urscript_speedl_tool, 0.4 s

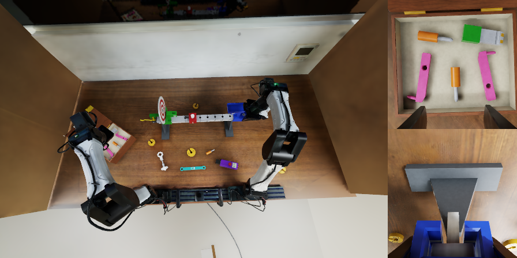R 259 760 356, -34 94 -2, 2 -2 -100, 47. L -438 713 215, -34 91 23, 57 0 82, 40. Camera 909, -1 94 35, 100 1 0

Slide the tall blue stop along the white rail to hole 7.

speedl(in_tool([-0.062, 0.001, 0.023, 0.00, 0.00, 0.00]), a=5) # right
rq_move(139) # right
speedl(in_tool([0.000, 0.000, 0.000, 0.00, 0.00, 0.00]), a=5) # left
rq_move(145) # left
